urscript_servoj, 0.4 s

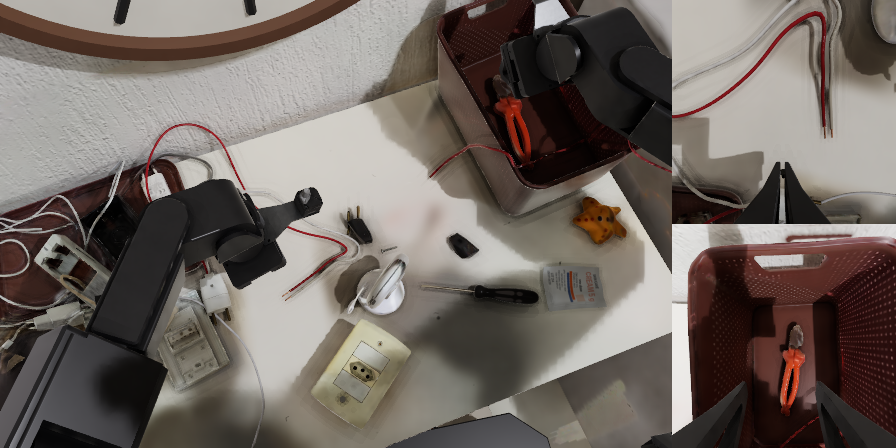R joints -43 29 55 -79 -47 -29 60, 676 -198 173, 51 4 -86, 16 -99 5, 53. L joints 29 -27 -41 72 29 -48 -69, 526 181 56, 4 -14 -99, -96 -29 0, 3. Torso joints 20. Base. Camera 238 135 834, 38 -7 -92, -19 -98 0
servoj([-0.7524, 0.5055, 0.9634, -1.3863, -0.8238, -0.5017, 1.0415]) # right
rq_move(119) # right
servoj([0.5056, -0.4725, -0.7134, 1.2525, 0.5098, -0.8393, -1.2040]) # left
rq_move(247) # left
set_torso([0.020])
set_base([0.000, 0.000, 0.0000])

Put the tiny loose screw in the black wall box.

rq_move(117) # right
servoj([0.4973, -0.4725, -0.7038, 1.2685, 0.5125, -0.8393, -1.2040]) # left
rq_move(255) # left
set_base([0.000, 0.000, -0.0006])
